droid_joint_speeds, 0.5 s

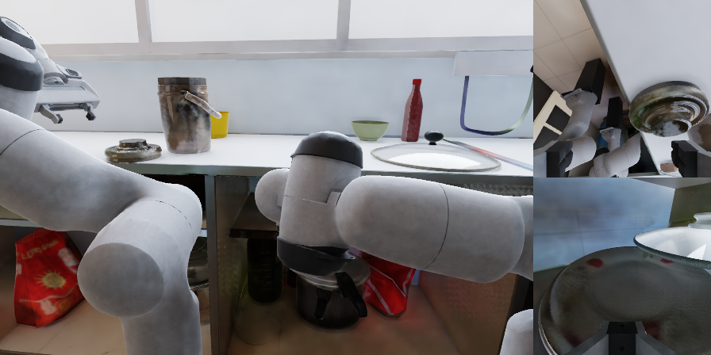R joints -89 -79 109 -110 15 164 122, 653 -26 461, 74 -51 -44, -56 -83 2, 0. L joints -83 -57 89 -63 20 48 -19, 371 650 776, -20 -66 -72, 95 -30 0, 78. Camera -387 71 839, 96 11 -26, 11 -99 0

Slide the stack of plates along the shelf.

[-0.06, 0.03, -0.04, 0.05, -0.05, -0.03, -0.03, 1.00, 0.00, 0.00, 0.00, 0.00, 0.00, 0.00, 0.00, 0.00]
